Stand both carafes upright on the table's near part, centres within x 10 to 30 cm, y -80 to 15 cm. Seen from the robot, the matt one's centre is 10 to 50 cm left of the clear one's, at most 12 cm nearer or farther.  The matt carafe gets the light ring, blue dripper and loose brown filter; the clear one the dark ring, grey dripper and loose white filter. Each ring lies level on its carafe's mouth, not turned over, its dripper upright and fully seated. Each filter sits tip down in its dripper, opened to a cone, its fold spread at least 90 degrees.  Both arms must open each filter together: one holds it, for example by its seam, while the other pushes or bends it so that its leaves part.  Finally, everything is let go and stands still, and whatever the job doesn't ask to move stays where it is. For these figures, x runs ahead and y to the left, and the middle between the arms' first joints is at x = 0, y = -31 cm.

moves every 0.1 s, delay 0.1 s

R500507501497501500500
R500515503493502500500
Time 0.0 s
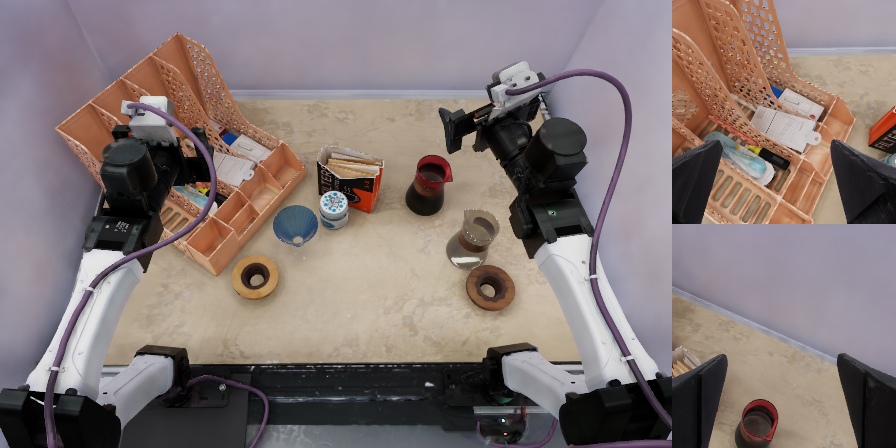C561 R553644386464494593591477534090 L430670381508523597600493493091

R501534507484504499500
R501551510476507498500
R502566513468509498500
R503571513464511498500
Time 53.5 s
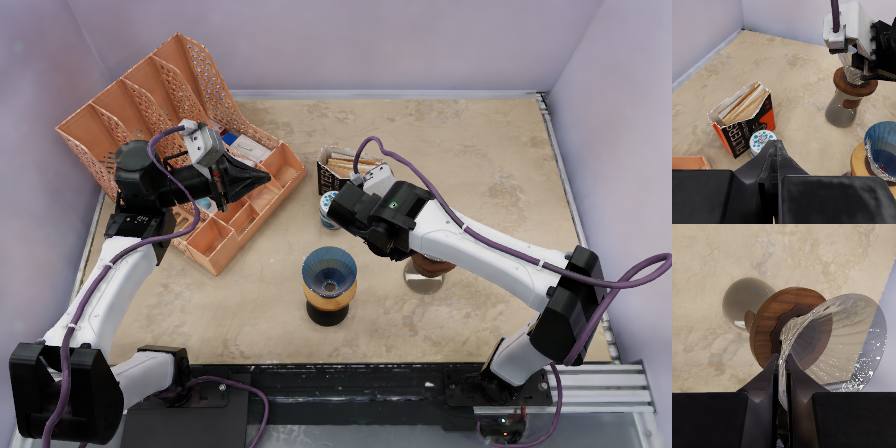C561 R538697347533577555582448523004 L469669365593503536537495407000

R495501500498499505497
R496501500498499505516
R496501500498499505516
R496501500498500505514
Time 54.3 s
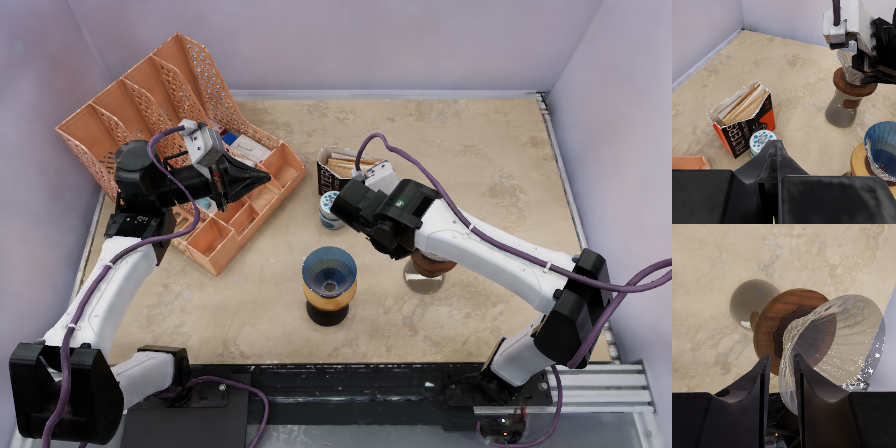C561 R537697347529579555585452524019 L469669365593503536537495407000

R500502500
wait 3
R502495495499500497500
R505491489498500495500
R496477483499500497500
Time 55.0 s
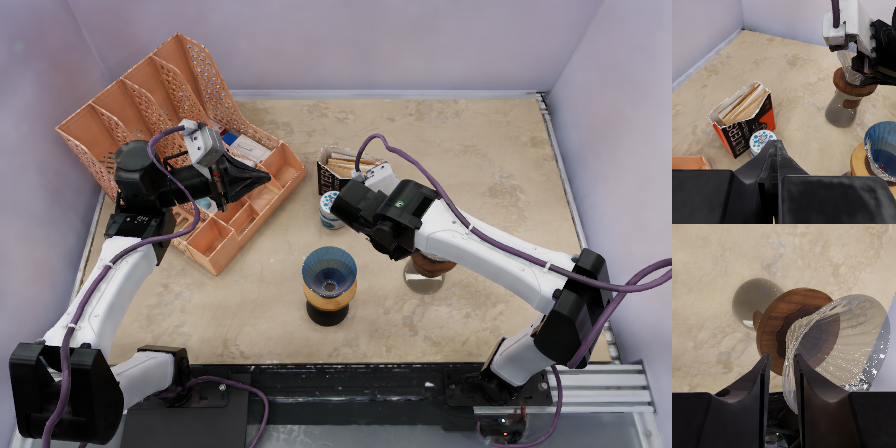C561 R537697347529579554585453525019 L469669365593503536537495407000

R486463480501500501500
R479447496503493505500
R482442511502488506500
R475455538503478512500
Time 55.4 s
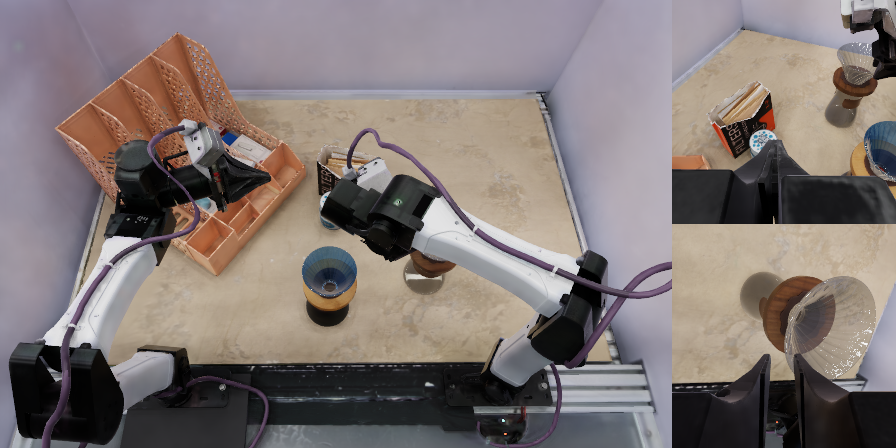C561 R532687344523579556585456528019 L469669365593503536537495407000

R462470557503469518500
R457493570503460518500
R451500577506453520500
R452507578507450518500
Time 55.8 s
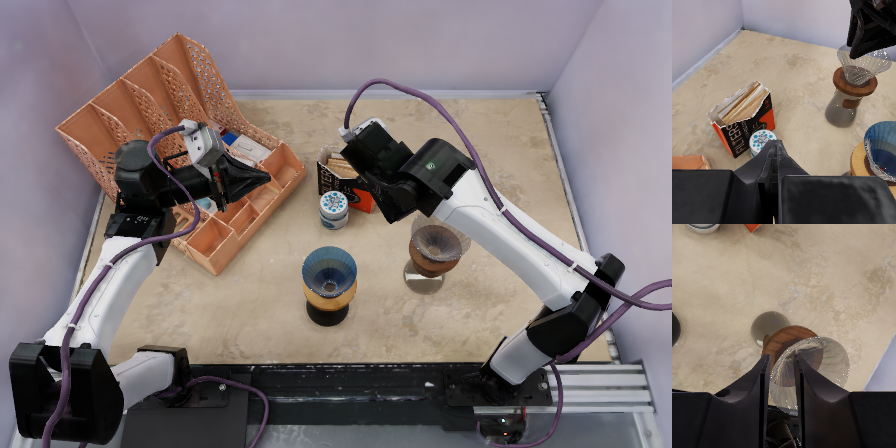C561 R527680360499581559583468545019 L469669365593503536537495407000

R452512576508448517500
R452514575508450516487
R454517572508452516487
R457516568508456515492
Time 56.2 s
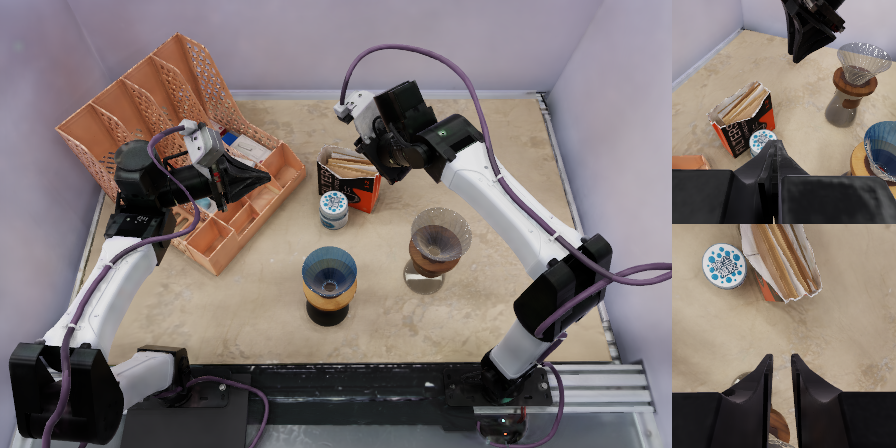C561 R521688383467579552564478573009 L469669365593503536537495407000

R459509567511459517500
R465504554512467515500
R471504541512474512500
R477504523510483508500
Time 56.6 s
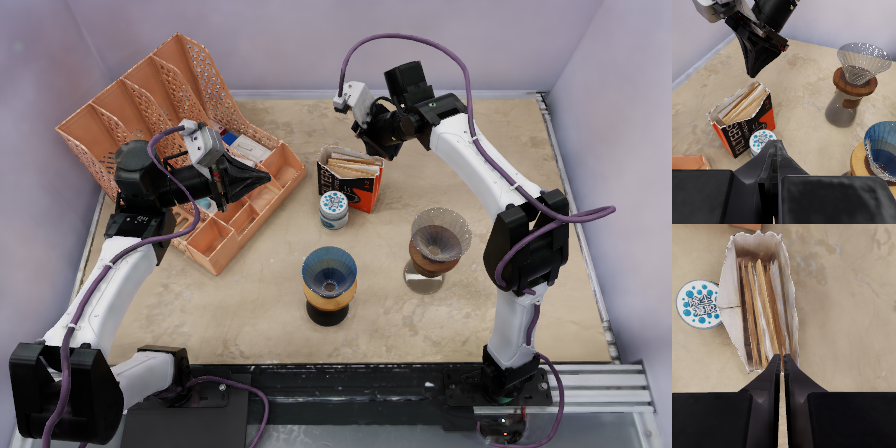C561 R515699402446575539541483589002 L469669365593503536537495407000

R480502514509488507500
R484498509507492506500
R487502504504494505500
R489502502502495504500
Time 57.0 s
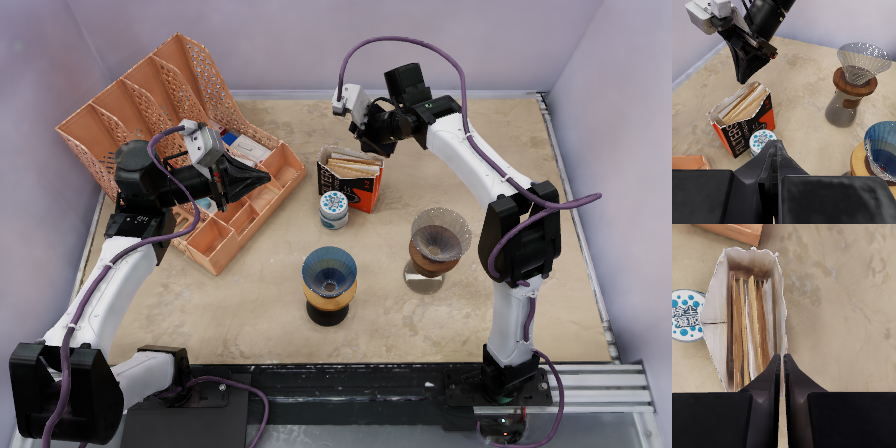C561 R512702406441571538534479592002 L469669365593503536537495407000

R490500501502496504500
R490498501502496504500
R490498501502496504500
R490497501502496504500
